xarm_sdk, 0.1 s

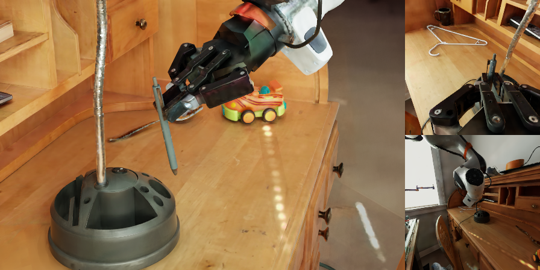R 546 -159 192, 56 67 -48, 78 -63 4, 12. Camera 342 473 463, 23 -88 -42, -97 -25 0
arm.set_servo_cartesian([545.8, -158.6, 191.9, 175.7, -61.3, 54.8])
arm.set_gripper_position(124)

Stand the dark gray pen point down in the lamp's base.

arm.set_servo_cartesian([561.5, -161.9, 187.2, 173.2, -63.2, 55.1])
arm.set_gripper_position(3)
